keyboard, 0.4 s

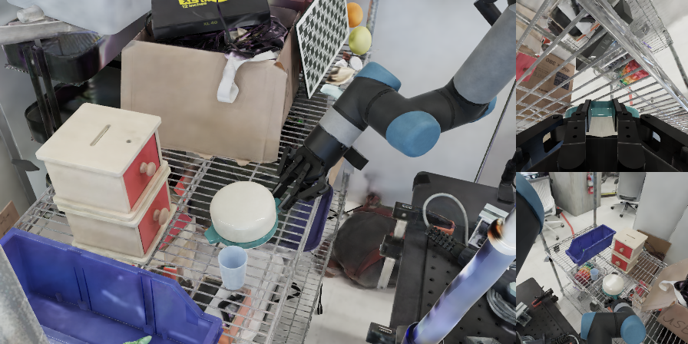R 48 708 710, -60 72 -34, 48 0 -87, 24. Camera 741, 0 67 74, 100 0 0

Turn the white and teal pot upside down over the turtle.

> f2 x23
